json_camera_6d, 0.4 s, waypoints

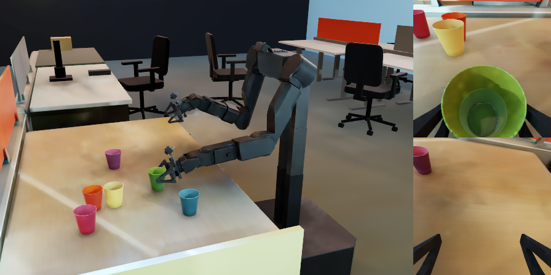R -209 -109 2141, -84 54 -2, -32 -46 83, 99. L -207 166 1675, -89 42 -15, -31 -34 89, 71. Base. Camera 787, 0 -94 -34
{"right": {"position": [-0.209, -0.109, 2.141], "rotation": [-0.437, -0.701, -0.563, -0.320, -0.464, 0.826], "gripper": 0.099}, "left": {"position": [-0.207, 0.166, 1.675], "rotation": [-0.326, -0.841, -0.433, -0.309, -0.338, 0.889], "gripper": 0.071}, "base": [0.000, 0.000, 0.000]}

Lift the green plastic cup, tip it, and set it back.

{"right": {"position": [-0.209, -0.109, 2.141], "rotation": [-0.434, -0.700, -0.567, -0.320, -0.468, 0.824], "gripper": 0.099}, "left": {"position": [-0.207, 0.165, 1.677], "rotation": [-0.329, -0.840, -0.432, -0.308, -0.337, 0.890], "gripper": 0.030}, "base": [0.000, 0.000, 0.000]}
